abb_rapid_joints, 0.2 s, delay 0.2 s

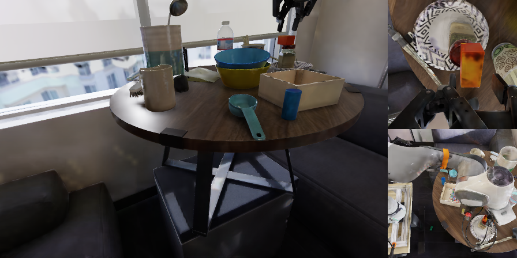R joints -7 5 -10 -99 -2 118 13, 622 -201 162, 19 -10 -98, 48 88 0, 51. Camera 209 485 181, 73 -49 -47, -58 -81 -6
MoveAbsJ [-7.1,5.5,-10.4,-99.1,-2.0,118.1,12.7], vmax, fine, tool0;
g_MoveTo 51.2;

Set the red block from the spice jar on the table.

MoveAbsJ [-7.3,6.2,-10.4,-102.6,-1.8,122.1,12.4], vmax, fine, tool0;
g_MoveTo 51.6;
